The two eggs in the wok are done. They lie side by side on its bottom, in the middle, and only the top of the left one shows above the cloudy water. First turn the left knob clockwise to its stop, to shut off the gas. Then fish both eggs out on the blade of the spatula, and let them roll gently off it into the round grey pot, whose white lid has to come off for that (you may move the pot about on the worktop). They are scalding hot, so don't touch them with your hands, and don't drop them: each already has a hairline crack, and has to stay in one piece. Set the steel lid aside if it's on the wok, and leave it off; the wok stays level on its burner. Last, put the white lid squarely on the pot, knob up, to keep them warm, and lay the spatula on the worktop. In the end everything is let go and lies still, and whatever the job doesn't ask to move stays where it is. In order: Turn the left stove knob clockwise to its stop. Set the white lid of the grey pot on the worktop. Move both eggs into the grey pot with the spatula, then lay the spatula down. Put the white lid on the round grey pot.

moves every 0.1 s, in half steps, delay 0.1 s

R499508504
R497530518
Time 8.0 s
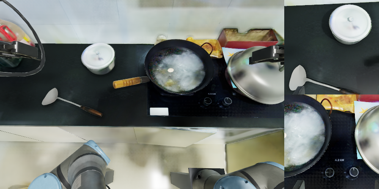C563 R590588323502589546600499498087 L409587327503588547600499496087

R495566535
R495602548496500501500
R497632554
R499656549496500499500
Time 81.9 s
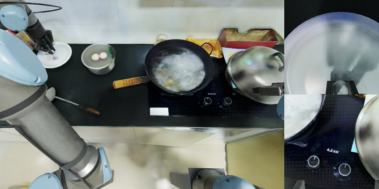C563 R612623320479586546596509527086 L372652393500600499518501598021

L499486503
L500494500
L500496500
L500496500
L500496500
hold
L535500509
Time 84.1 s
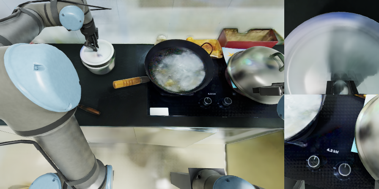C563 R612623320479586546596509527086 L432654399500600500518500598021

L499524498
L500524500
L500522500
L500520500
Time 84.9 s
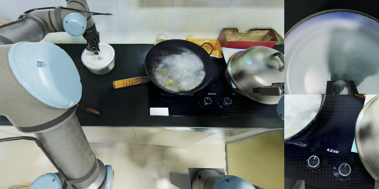C563 R612623320479586546596509527086 L432660399500600500518500598021

L500504500500500500519
L500502500500500500519
L499498498500500500519
L500492500500500500510
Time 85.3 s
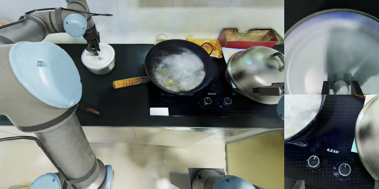C563 R612623320479586546596509527086 L432661399500600500518500598035

L501476496
L499460492
L499436479500500500540
L498424469500500500540
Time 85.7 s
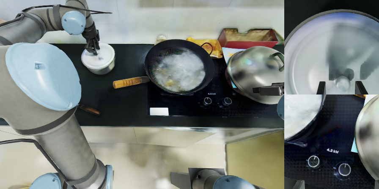C563 R612623320479586546596509527086 L432657398500600500518500598040

L500410456502500499540
L498404450502500499533
L499412448500500500519
L499420454500502500506
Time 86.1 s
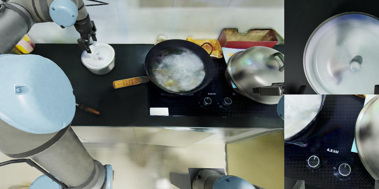C563 R612623320479586546596509527086 L432641390500600500518500598085

L500442468
L499458479
L499482490
L499490496
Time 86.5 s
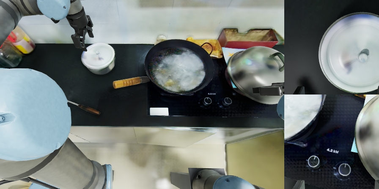C563 R612623320479586546596509527086 L432632384500600500518500598088

L498496501
hold
hold
hold
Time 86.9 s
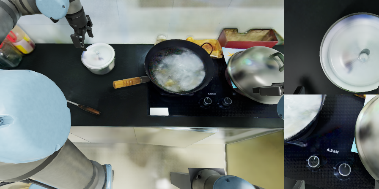C563 R612623320479586546596509527086 L432632384500600500518500598088

hold
hold
hold
hold
